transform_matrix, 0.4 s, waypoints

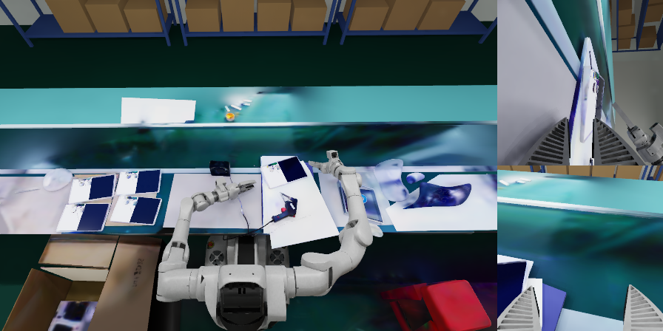R 749 -454 73, 74 14 -65, 19 -98 1, 119. L 614 -47 40, 47 -83 -31, 15 -27 95, 32. Camera -165 -20 1360, 57 0 -82, -2 -100 -1
right matrix: 0.641 0.194 0.743 0.749 0.132 -0.981 0.142 -0.454 0.756 0.007 -0.654 0.073; gripper: 0.119
left matrix: 0.872 0.149 0.466 0.614 0.490 -0.273 -0.828 -0.047 0.003 0.950 -0.311 0.040; gripper: 0.032

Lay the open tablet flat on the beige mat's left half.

right matrix: 0.635 0.197 0.747 0.768 0.131 -0.980 0.147 -0.436 0.762 0.004 -0.648 0.032; gripper: 0.120
left matrix: 0.872 0.150 0.466 0.614 0.489 -0.273 -0.828 -0.047 0.004 0.950 -0.312 0.040
